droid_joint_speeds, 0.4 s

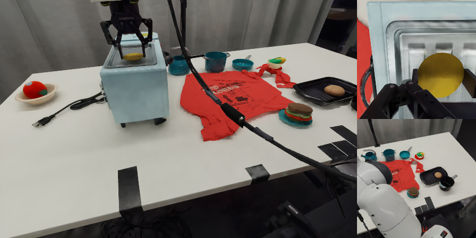R joints 17 46 10 -61 -7 106 40, 697 306 215, -2 0 -100, 23 97 0, 64. Camera 137 378 391, 73 -28 -62, -38 -93 -3

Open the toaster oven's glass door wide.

[0.00, -0.01, 0.00, -0.01, 0.01, 0.01, 0.00, 0.14]
